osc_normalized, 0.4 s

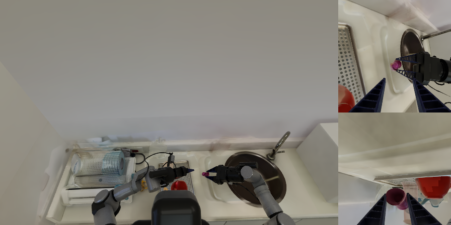R 418 -243 70, 31 68 -66, -93 35 -8, 35. L 405 -125 157, 40 -78 -49, -15 -58 80, 48. Camera -86 -21 1191, 69 1 -72, -2 -100 -3

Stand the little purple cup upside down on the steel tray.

[-0.056, 0.308, 0.253, 0.099, -0.052, 0.261, 0.44, 0.000, 0.000, 0.000, 0.000, 0.000, 0.000, 0.07]
